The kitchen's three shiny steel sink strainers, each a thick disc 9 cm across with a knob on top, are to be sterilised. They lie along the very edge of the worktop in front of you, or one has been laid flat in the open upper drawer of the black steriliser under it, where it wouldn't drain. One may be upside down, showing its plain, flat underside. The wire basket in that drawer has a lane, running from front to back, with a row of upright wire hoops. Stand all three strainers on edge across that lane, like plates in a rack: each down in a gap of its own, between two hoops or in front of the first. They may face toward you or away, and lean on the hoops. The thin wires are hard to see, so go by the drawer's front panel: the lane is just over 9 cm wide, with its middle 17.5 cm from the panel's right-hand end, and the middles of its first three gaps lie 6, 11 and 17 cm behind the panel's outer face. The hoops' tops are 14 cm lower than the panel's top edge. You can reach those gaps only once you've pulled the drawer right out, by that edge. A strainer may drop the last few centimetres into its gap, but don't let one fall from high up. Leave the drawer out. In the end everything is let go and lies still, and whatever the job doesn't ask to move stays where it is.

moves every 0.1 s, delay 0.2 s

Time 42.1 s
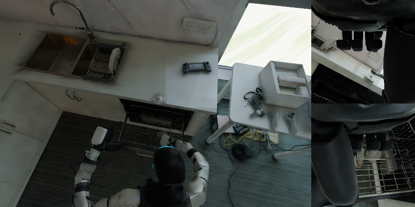C564 R527806307538592509591464478095e556725268 L451712308583537541514557419105e424690222

R498498500
R498498500
R498499500
hold
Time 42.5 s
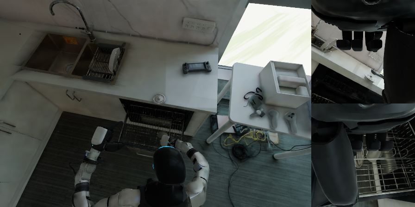C564 R527806307538592509591465478096e556725268 L451712308583537541514557419105e424690222

hold
hold
R502505499
R503510499
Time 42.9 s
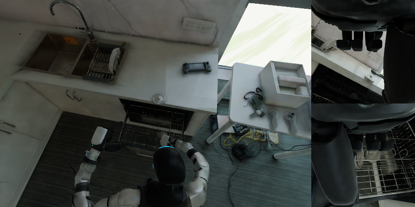C564 R526805307537592509591466477096e556725267 L451712308583537541514557419105e424690222

R503513499
R505515498
R505510499
R504506499
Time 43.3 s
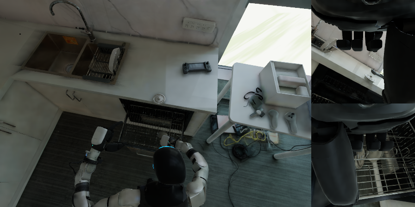C564 R526808307536593508591467476096e555726267 L451712308583537541514557419105e424690222

R498503502
R491501504
R490501506
R489500507
